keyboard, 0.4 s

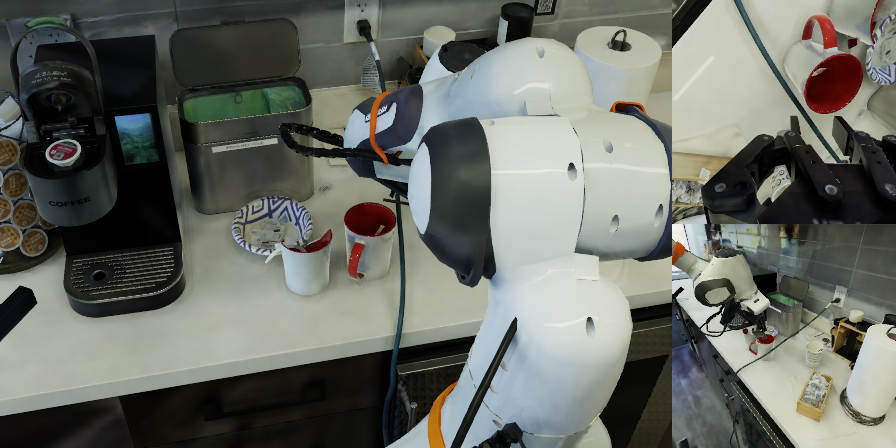R 114 789 955, -13 93 35, -84 -29 46, 39. Camera 974, 0 66 75, 100 0 0

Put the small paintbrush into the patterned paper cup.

> a11 f1 s19 q3 j2 x7
